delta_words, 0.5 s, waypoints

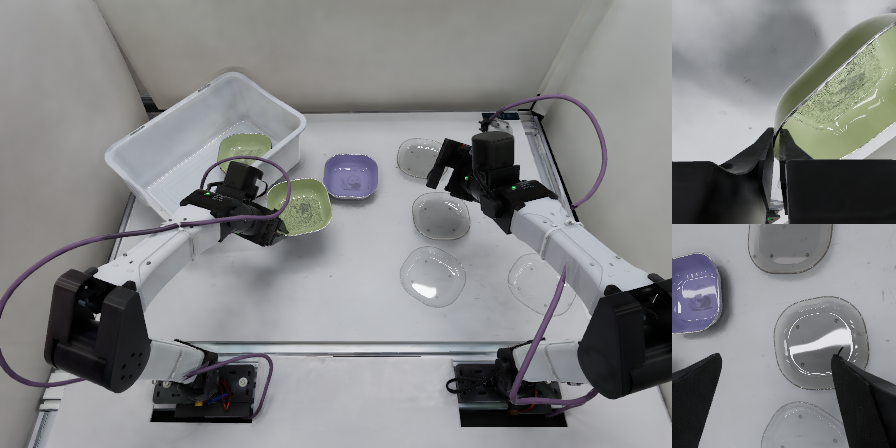R 232 674 508, -7 59 80, 95 29 -13, 83. L -138 740 421, 15 90 41, 42 -44 80, 6. Camera 856, -2 86 51, 100 2 0

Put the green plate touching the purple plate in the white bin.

R tipaway 0 L right 7 up 16 away 7 tipaway 2 cw 1 tipright 2 close 6
